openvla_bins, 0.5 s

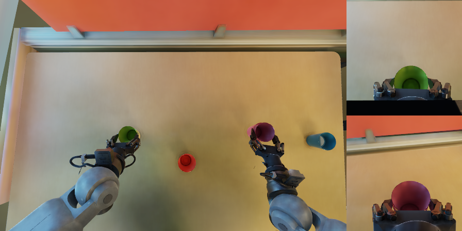R 357 64 678, 11 -68 73, 99 14 -3, 75. L -183 77 672, -2 -38 93, 100 -4 1, 75. Camera 808, -1 -11 -99

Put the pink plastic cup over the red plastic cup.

128 128 128 128 128 128 99 128 127 136 128 128 128 99
